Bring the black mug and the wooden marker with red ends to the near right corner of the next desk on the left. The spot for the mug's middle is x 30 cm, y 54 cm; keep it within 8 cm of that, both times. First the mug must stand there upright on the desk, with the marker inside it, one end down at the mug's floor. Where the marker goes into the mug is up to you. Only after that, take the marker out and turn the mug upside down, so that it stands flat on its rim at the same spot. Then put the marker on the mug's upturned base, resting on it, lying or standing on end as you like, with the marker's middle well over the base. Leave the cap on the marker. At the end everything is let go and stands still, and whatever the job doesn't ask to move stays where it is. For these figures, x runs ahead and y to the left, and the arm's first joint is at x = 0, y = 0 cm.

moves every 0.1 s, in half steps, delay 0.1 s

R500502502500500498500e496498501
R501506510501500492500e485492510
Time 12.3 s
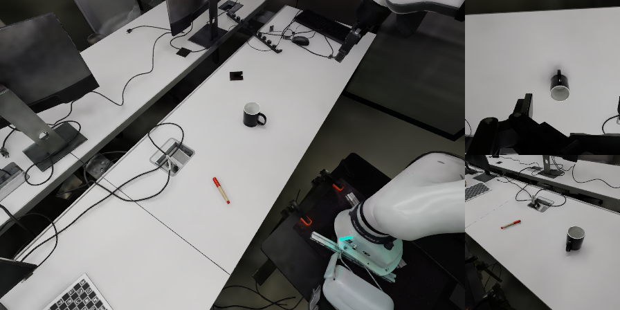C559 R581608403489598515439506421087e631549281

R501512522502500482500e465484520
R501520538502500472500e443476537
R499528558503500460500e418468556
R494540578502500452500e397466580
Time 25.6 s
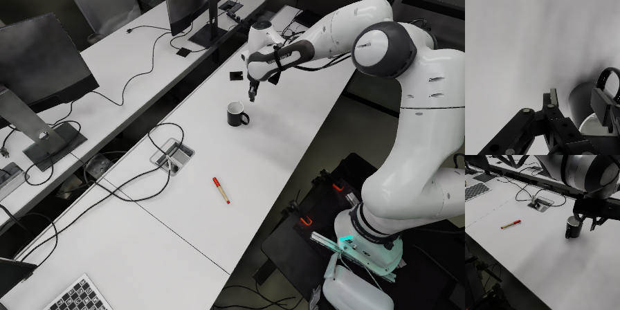C559 R523701452499600500471500404040e591582369

R404506510
R408508512
R435508516499504496500
R464514516499506496500
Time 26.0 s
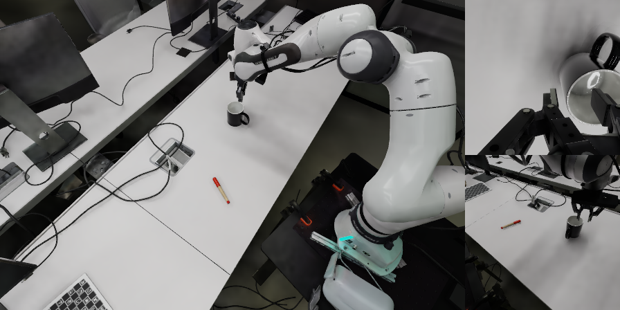C559 R509701452498600500472500404040e585587370

R488520515499506496500
R500534514499506494500
R505540511499506494500
R503540508501504494500
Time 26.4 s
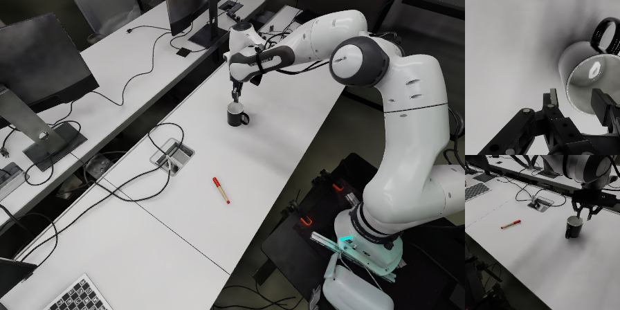C559 R506703453498600499472499404040e582591371

R503538510501504494500
R500532512503504494500
R500526514505502495500
R500518514505502495500
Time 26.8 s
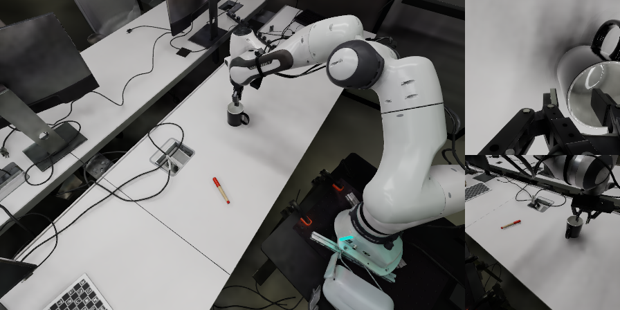C559 R506708452498600497471496404040e582594373

R498518516507502495500
R498520516507502493500
R500522516507502493500
R500520516507502493500
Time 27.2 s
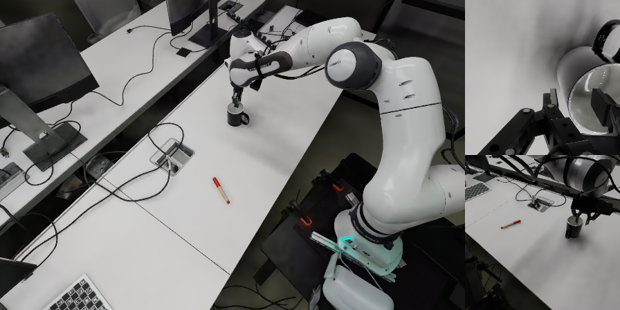C559 R506710452498600496471496404040e582596373

R500516516507502495500
R500510516507502495500
R500506516507502495500
R502506516507502493500
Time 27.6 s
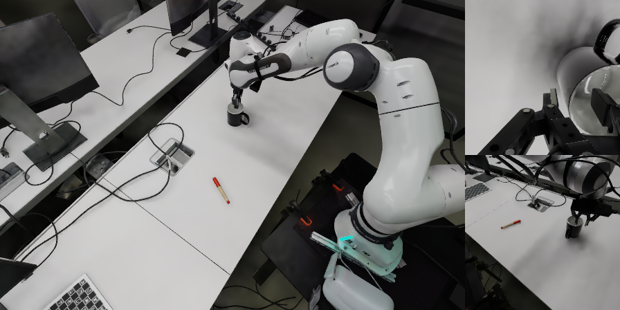C559 R506712452498600496471496404040e581597373

R502506516507502493500
R500506512507502495500
R499504508
R499502504
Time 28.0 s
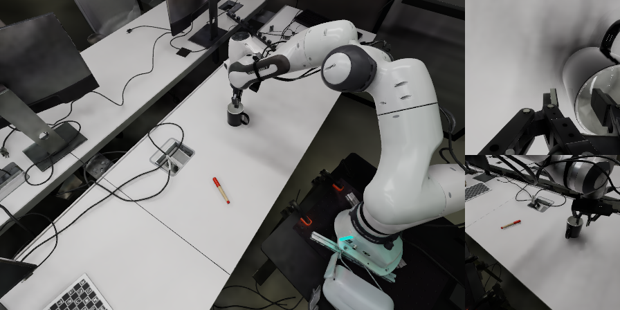C559 R506712453500600498471498404040e580597373

hold
hold
hold
hold
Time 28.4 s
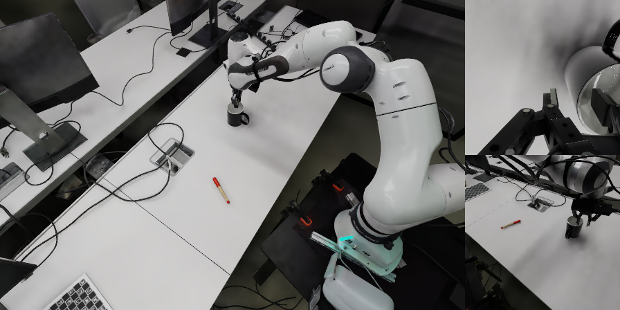C559 R506713454500600500470500405040e579598373

hold
hold
R500500498498500500460
R500500498498500500460
R500500498498500500464
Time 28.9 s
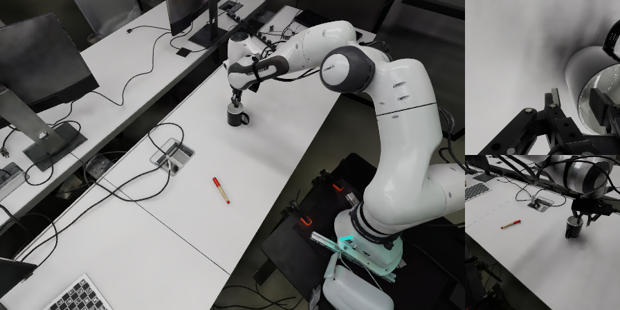C559 R506713454500600500470500405032e579598373

R500500498498500500473
R500500498498500500482
R500500498498500500492
R500500498498500500495
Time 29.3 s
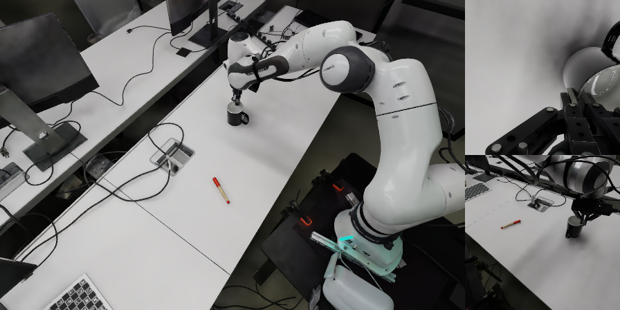C559 R506713454500600500470500405006e579598373

R500500498498500500495
R500500498498500500495
hold
hold
hold
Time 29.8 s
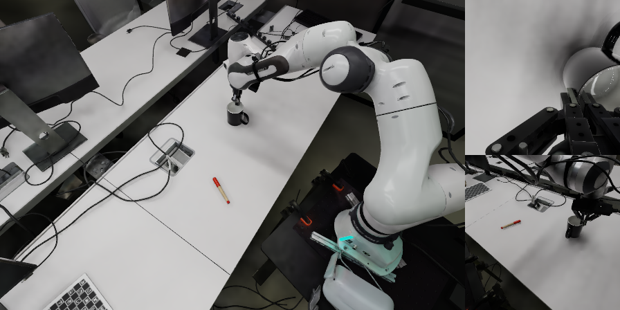C559 R506713454501600500470500405006e579598373

hold
R498472486
R493442473
R488430448500502502495
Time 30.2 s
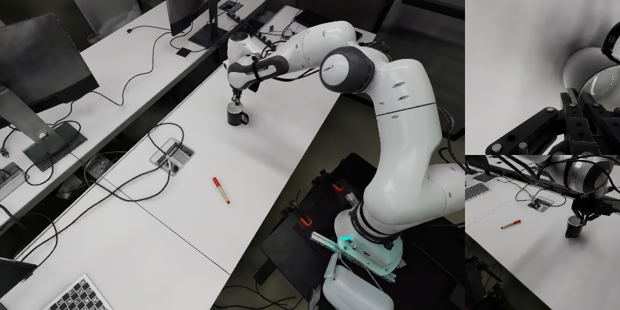C559 R506713454501600499470499405006e579597373

R488420424
R494426419
R498438405502504498495
R501450399502506498495
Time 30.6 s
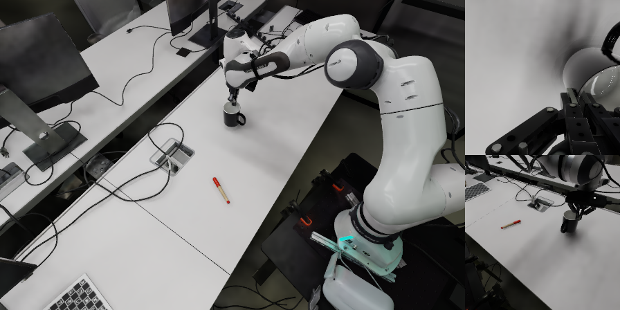C559 R502706446500600498470498405006e580592371

R500458393504506501495
R498466391504508501495
R498468389504508501495
R498470389504508501495
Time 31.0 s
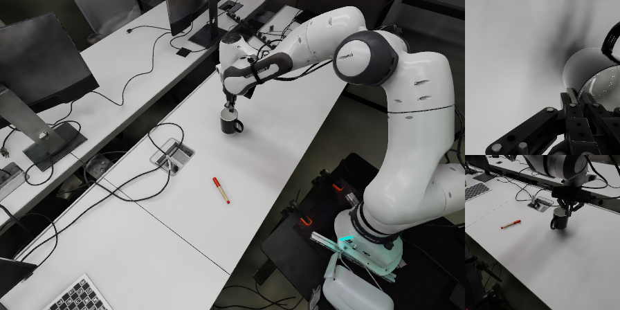C559 R499704433501600497468498405006e580584366

R503472416506506501495
R503472416506506501495
R501472413506506503495
R498472403506508503495
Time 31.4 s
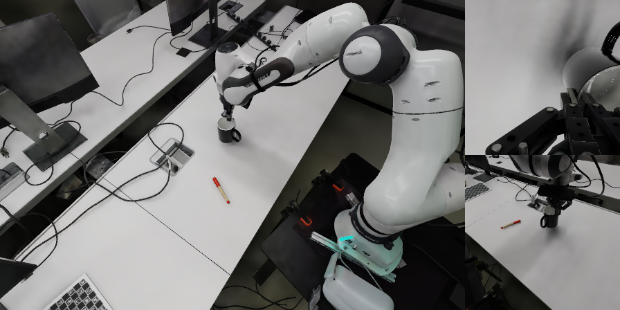C559 R496704420501600497466498406006e580578362

R502472422506506503495
R500470417506506501495
R501470413506506501495
R496472405506508501495
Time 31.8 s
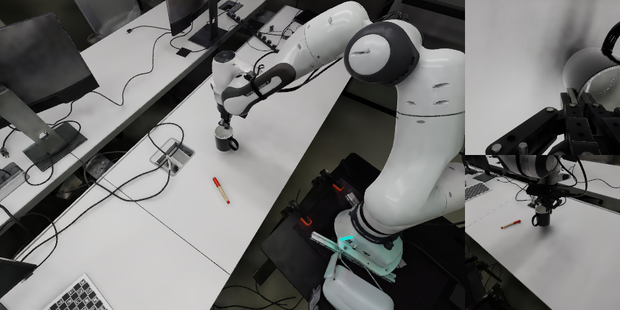C559 R494703409501600497464498407006e579574359

R500472421506506503495
R500472419506506503495
R500472417506508503495
R500474409506508503495
